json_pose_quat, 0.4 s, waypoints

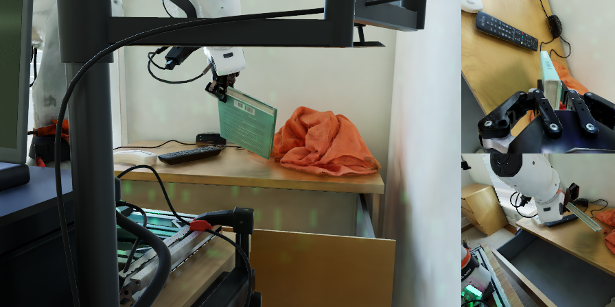R 461 -110 202, 71 22 -67, 70 -27 66, 26. Camera -666 -543 280, 92 34 -19, 35 -94 1
{"arm": {"position": [0.461, -0.110, 0.202], "rotation": [0.155, 0.702, 0.584, 0.378], "gripper": 0.026}}

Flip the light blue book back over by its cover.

{"arm": {"position": [0.471, -0.095, 0.255], "rotation": [0.091, 0.772, 0.515, 0.361], "gripper": 0.000}}
